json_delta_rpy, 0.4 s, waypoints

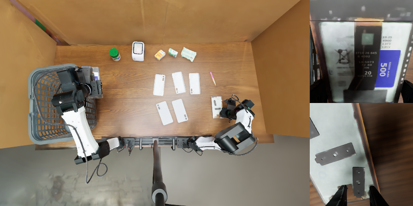R 207 -487 36, 4 1 -100, -24 -97 -2, 24. L 338 325 347, 48 9 -87, 2 -100 -9, 76. Camera 141 1 1019, 15 0 -99, 0 -100 0

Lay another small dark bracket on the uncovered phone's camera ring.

{"right": {"position": {"x": -0.1, "y": 0.2, "z": -0.1}}, "left": {"position": {"x": -55.9, "y": -89.0, "z": -113.2}, "rotation": {"roll": -0.6, "pitch": 12.6, "yaw": -12.9}, "grip": 0.73}}
